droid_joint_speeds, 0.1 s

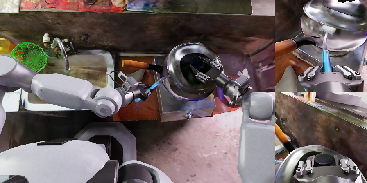R joints -132 23 97 96 51 -3 -55, 420 -490 440, 74 47 -49, 62 -75 22, 55. L joints -9 -87 65 -106 -111 20 -56, 330 -314 330, 32 -64 -70, -78 -59 19, 20. Camera 151 -194 1113, 20 -6 -98, -2 -100 6

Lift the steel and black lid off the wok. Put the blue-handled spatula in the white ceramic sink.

[0.00, -0.01, 0.07, -0.01, 0.00, -0.06, -0.06, 0.61, 0.08, 0.01, -0.08, -0.01, 0.00, 0.09, -0.05, 1.00]
